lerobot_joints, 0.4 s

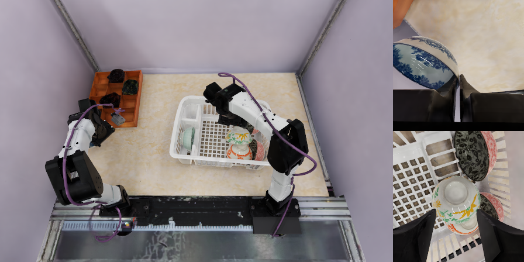R joints 36 105 93 -74 34 54, 318 -164 159, 37 -41 -83, -37 -89 28, 66. L joints 18 81 57 -49 -6 59, 258 436 108, 24 18 -95, -60 -74 -30, 4. Camera -154 -17 947, 48 3 -87, 0 -100 -3
{"right_j1.pos": 36.2, "right_j2.pos": 104.7, "right_j3.pos": 93.4, "right_j4.pos": -74.5, "right_j5.pos": 34.5, "right_j6.pos": 53.6, "right_grip.pos": 77, "left_j1.pos": 18.4, "left_j2.pos": 81.2, "left_j3.pos": 57.4, "left_j4.pos": -48.6, "left_j5.pos": -5.5, "left_j6.pos": 58.7, "left_grip.pos": 5}

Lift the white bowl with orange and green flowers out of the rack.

{"right_j1.pos": 36.2, "right_j2.pos": 104.7, "right_j3.pos": 93.4, "right_j4.pos": -74.5, "right_j5.pos": 34.5, "right_j6.pos": 53.6, "right_grip.pos": 78, "left_j1.pos": 18.6, "left_j2.pos": 81.8, "left_j3.pos": 55.0, "left_j4.pos": -50.4, "left_j5.pos": -7.8, "left_j6.pos": 59.4, "left_grip.pos": 0}
